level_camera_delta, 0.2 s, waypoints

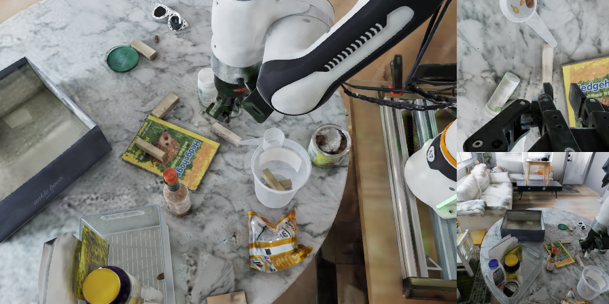R 0 691 438, -5 100 4, -62 0 -78, 22. Camera 816, 0 89 45, 100 0 0

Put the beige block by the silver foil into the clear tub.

R481520515498497496501
